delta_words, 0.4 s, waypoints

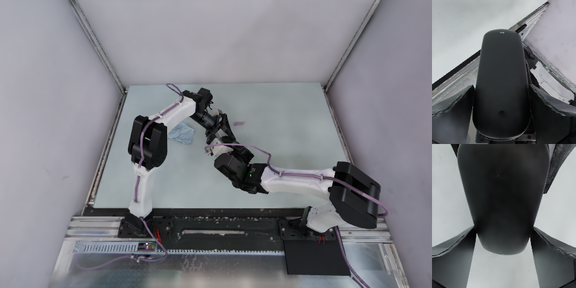R 69 733 387, -10 49 87, 64 -63 43, 61. L 29 716 433, 74 59 -31, 67 -70 26, 61. Camera 854, -2 86 51, 100 3 0

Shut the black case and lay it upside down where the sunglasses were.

R right 2 down 2 tipaway 3 cw 2 tipright 1 close 41 L right 1 down 1 near 5 tipnear 5 ccw 4 tipleft 1 close 41
